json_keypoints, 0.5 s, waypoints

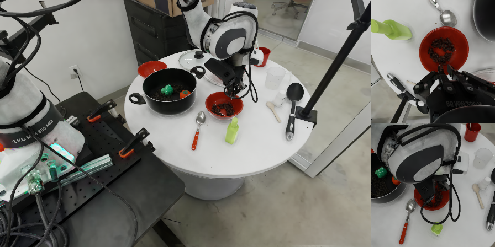R 613 -159 88, 2 0 -100, 25 97 0, 21. Camera 54 -466 614, 45 48 -75, 70 -72 -4
{"arm": {"points": [609.9, -158.3, 207.8, 607.5, -178.8, 87.8, 617.6, -138.7, 87.9]}}

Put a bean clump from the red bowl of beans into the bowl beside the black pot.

{"arm": {"points": [600.6, -156.4, 215.3, 595.6, -176.1, 95.2, 605.9, -135.5, 95.4]}}
